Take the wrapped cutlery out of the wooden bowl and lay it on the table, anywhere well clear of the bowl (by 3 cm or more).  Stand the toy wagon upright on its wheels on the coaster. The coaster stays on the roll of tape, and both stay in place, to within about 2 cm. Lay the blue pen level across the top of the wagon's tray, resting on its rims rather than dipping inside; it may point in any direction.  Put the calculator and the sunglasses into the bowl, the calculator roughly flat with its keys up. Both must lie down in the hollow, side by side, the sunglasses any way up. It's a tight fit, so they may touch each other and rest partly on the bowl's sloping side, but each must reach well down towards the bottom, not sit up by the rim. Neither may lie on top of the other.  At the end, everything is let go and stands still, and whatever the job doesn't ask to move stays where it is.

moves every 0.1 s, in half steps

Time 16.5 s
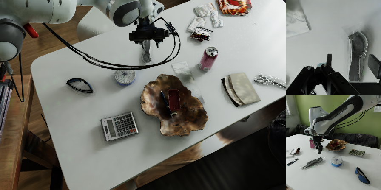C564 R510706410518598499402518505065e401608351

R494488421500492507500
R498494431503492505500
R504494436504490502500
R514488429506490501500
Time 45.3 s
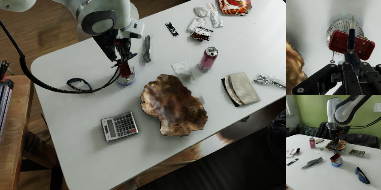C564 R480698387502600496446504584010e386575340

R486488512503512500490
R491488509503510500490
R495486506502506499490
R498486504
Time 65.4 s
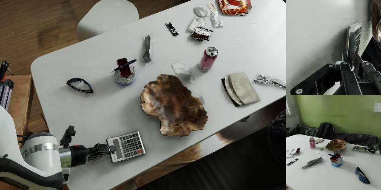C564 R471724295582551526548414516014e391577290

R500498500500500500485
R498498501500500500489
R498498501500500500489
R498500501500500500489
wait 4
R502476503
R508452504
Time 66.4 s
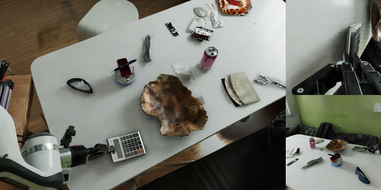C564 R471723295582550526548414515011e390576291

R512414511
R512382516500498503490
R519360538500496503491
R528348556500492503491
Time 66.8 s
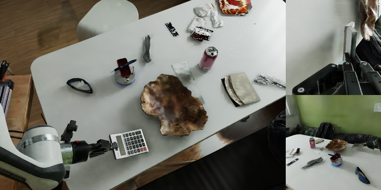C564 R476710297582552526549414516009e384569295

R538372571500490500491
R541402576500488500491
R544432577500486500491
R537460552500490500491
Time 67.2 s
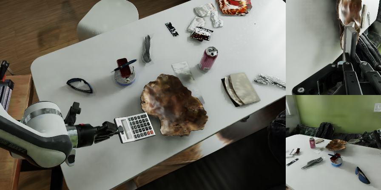C564 R482696309580552530549415518009e377562303

R546474551500490500491
R554482552500490500491
R565482562500488500491
R557490553500490500491
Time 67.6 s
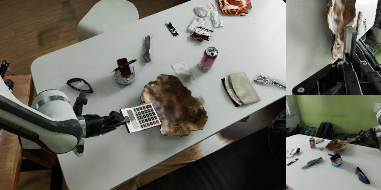C564 R488693317579552533548415520009e378562305

R562498557503490500491
R565506557504490502491
R572510564505488504491
R563510551505490504491
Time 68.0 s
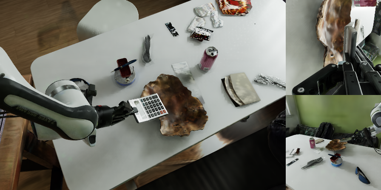C564 R495692326577552537548415521009e382565306

R565514554506490505491
R569518556506488505491
R573520561509488506491
R563520551508490504491e549544510
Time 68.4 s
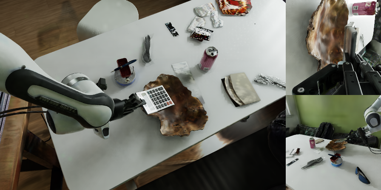C564 R503693335573553543549415520009e387570307

R559522546505492504491e544544510
R552522539505492504491
R549518531504494502491
R544514525504494502491
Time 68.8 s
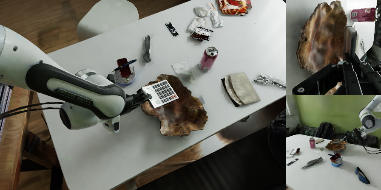C564 R508696342571553547550416520009e392574309

R539514521
R534512517
R530510515501496502491
R528508515
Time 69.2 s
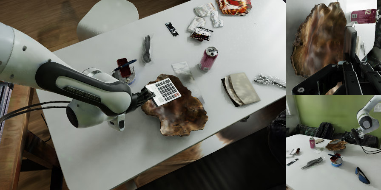C564 R512697344570553548550416520009e394577309

R526506516504496502491
R526506516
R522506514
R517506507
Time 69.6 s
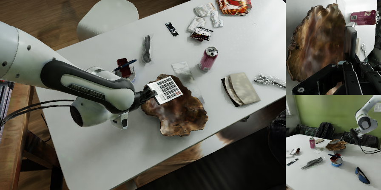C564 R513697346569553549551416519009e396579309

R515506504
R513504501
R513502501
R511502502
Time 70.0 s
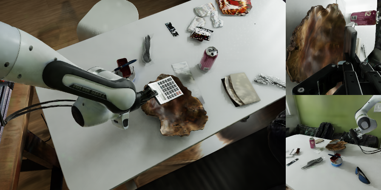C564 R514698346569553549551416519009e396579310

R510502500
R506502501
hold
hold
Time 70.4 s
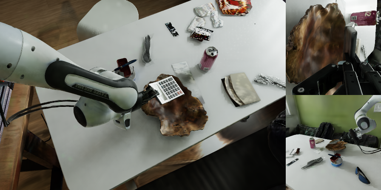C564 R515698347569553550551416519009e397580309

hold
hold
hold
hold
hold
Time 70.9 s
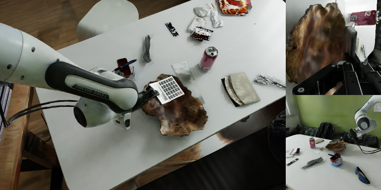C564 R515698346569553550551416519009e397581309

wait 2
R502518503
R506536508
R509548509
R514552512
R515544511
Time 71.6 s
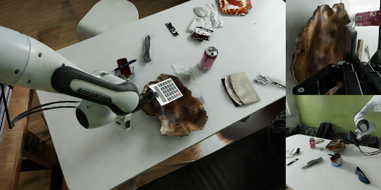C564 R515704347568554550553417518009e399583309

R514534510
R515524507
R512518504498500494491
R511516502
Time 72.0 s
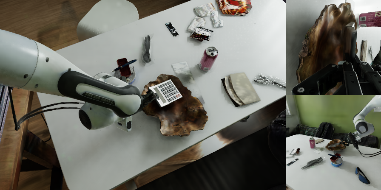C564 R515708348567554550553417519009e401587309

R508516501497500495491
R506518501494500499514
R504518499494500502508
R502522499491500504515
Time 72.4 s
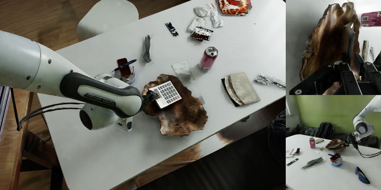C564 R515710348567555550553418519018e402588309

R498524497490498507506
R496530498490498510507
R495532496489498512500
R493534497490498514500
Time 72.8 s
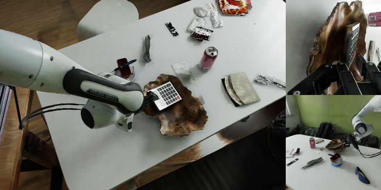C564 R514713347564560548557421524025e403589310

R493534497489498515500
R490524497492500513500
R487514495494500509500
R480500492496500505500
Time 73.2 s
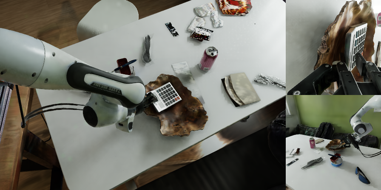C564 R513715346560565546561425527025e403589310

R475492488
R468484486
R461478483
R464478487
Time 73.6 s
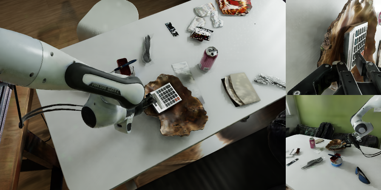C564 R512714344560566545561426527025e402588310

R467480491
R472486498
R477490502
R478494503
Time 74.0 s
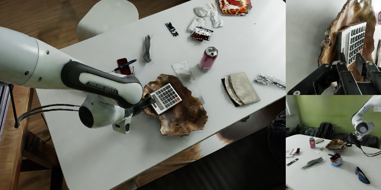C564 R511713343559567545562426528025e401586310

R480496502
R482494503
R488494501
R496494501
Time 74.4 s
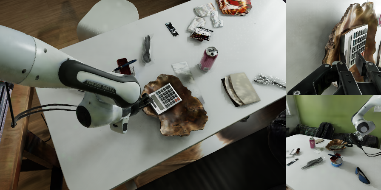C564 R508713344558567545562427529025e400585310

R500496500
hold
hold
R503502498
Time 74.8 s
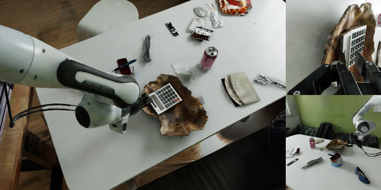C564 R508712344559567546562426528025e400584310

hold
hold
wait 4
R471468491489492505500
R442434480478484511500
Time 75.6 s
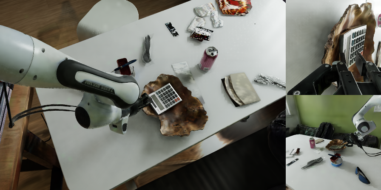C564 R507711343558568546561427530025e399583310

R414432489473480514500
R396438505473480514500
R385454520474480516500
R407476517480486514500
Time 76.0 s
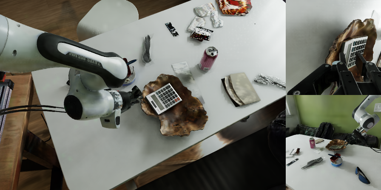C564 R495704344549575544561434545025e391573312

R409490520480486514500
R411496523482486513500
R406498530479484512500
R424496524483488510500
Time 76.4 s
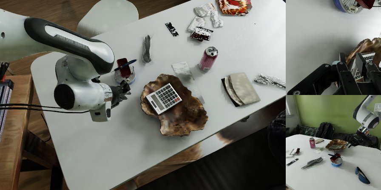C564 R483704349540581542560442555025e386568315

R424492527481488508500
R422490528480488509500
R413490529478486511500
R430490525481488508500
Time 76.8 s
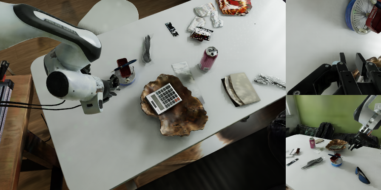C564 R471705354532586539558449564025e381565319

R428488526483488507500
R427488525482488505500
R419490528479486508500
R435488522482488505500
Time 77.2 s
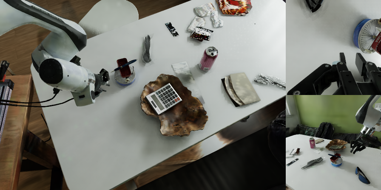C564 R460706359525590535554457572025e376561322

R432486526482488505500
R430486525481486504500
R422488528479486505500
R438486524484488502500
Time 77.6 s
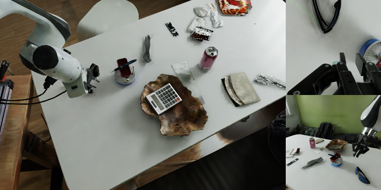C564 R448706363517594530550466580025e370559326

R436486528484488502500
R435486529484488499500
R431486531483486500500
R442486529487488499500
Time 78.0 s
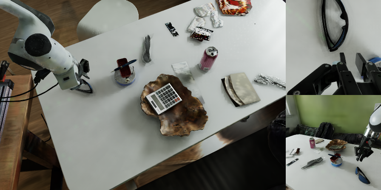C564 R437707367512596524544473585025e364556328

R450484526488490496508
R460484523492492496508
R466486521492492496506
R472486520494494495500
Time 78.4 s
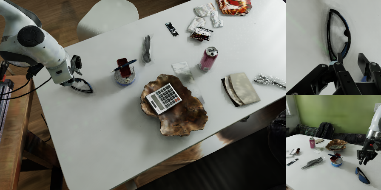C564 R429706370509597521540478589033e360555329

R479486519494496495500
R485486518495496493500
R490486517495496493500
R494486516497496492500
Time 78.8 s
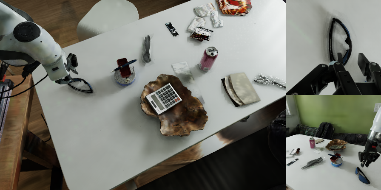C564 R424707372508598518538480590033e358554329

R494486516497496492500
R494488516497498492500
R499486516497498492500
R505486514500500493500
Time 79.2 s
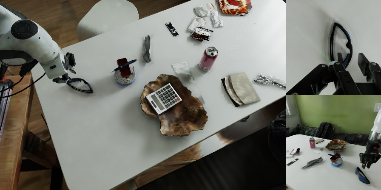C564 R422707372507598517537482591033e357554329

R509486513500500493500
R512486511501500492500
R514488512501500492500
R512488514501500492500
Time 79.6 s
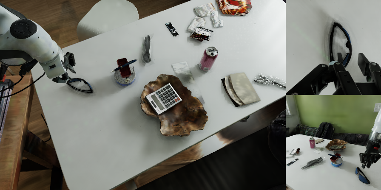C564 R422706373508598517536481591033e357554329

R508488511
R504492509
R502496506
hold
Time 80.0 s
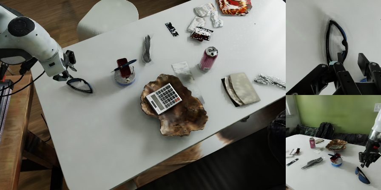C564 R423705374511598517536480591033e356553329

hold
hold
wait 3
R512528504495502493500
R520554508491502487500
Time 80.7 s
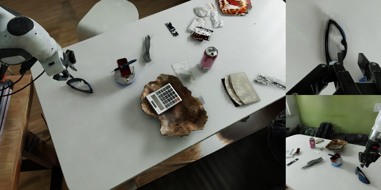C564 R424705374513598516536480591033e357554330

R517556507489502488500
R516570508489504488500
R521570509489504488500
R525560507490502490500
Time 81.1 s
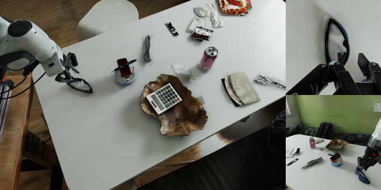C564 R424712376519597512536482592033e362558337

R527556508493502493500
R531550505494500495500
R533544501
R530536501
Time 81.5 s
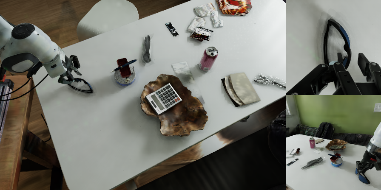C564 R426718377522597510535483592033e365562343

R527534500
R524532500
R523532501
R520532501
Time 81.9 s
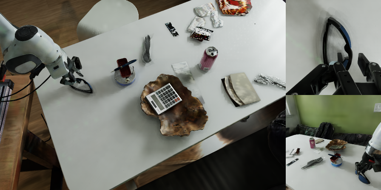C564 R427721377522597510535483592033e367564345

R520532501
R520528501
R517522500
R517518500
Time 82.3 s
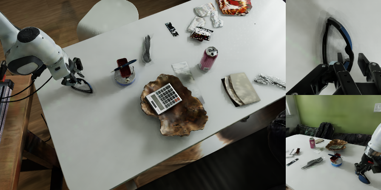C564 R427723377522597509536483592033e369566346

R516516501
R514514500
R514514500
R513512498
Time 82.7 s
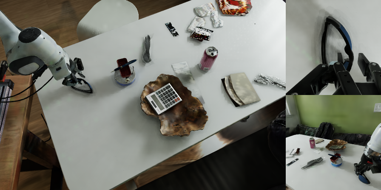C564 R428723377522597509536483592033e370566347

R510510498
R506506498
hold
hold
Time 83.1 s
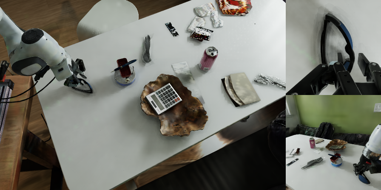C564 R429725377522597509536483592033e371567347

R498496501
R499496498
R499496498
R499496498
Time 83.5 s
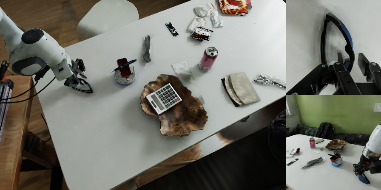C564 R430725377522597509535484592033e371568347

R497496500
R497496500
R497496500
R497496500
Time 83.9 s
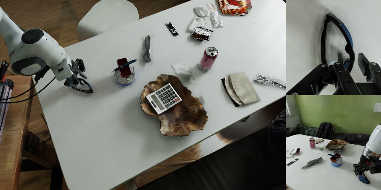C564 R430725377522597509535484592033e371568347

R497496500500500500468
R497496500500500500468
R497496500500500500472
R497496500500500500482
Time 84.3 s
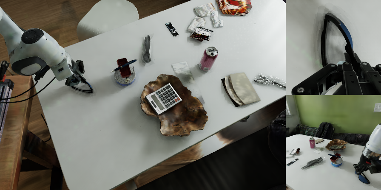C564 R430724377523597509535483592010e371567347

R497498500500500500491
R496500498500500500491
R496500498500500500491
hold
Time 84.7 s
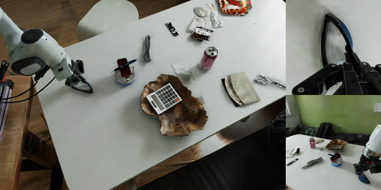C564 R430724377523597509535483592009e371567347

hold
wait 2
R500462500500502500492
R500426500497504500492
R504412499
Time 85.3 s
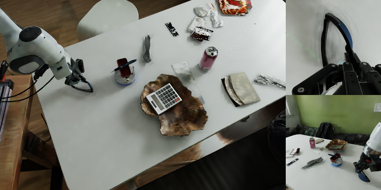C564 R431720376524597508536484592009e367565347

R501412502496502501492
R500422500
R503434490497504502492
R529450482497506502492
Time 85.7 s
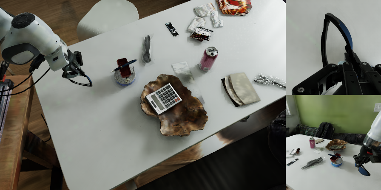C564 R432708377526596507536484592009e356559344

R555460474495508503492
R576468469494508502492
R595474468493506500492
R603478469494504499492
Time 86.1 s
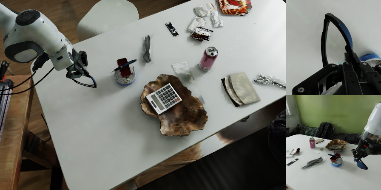C564 R440703372526596505540485591009e355557342

R609486467492502499492
R614494464492502499492
R615498465490502500492
R616502470490502500492
